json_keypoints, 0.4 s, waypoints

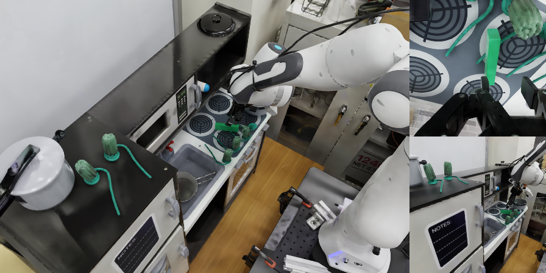R 517 -156 81, 31 15 -94, -37 93 3, 44. Camera 215 506 964, 31 -50 -81, -85 -53 0
{"arm": {"points": [480.2, -174.1, 194.1, 528.9, -185.4, 80.4, 505.2, -126.3, 82.3]}}

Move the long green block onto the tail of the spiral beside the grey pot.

{"arm": {"points": [486.1, -177.2, 183.2, 537.9, -190.8, 71.2, 513.5, -131.7, 70.9]}}
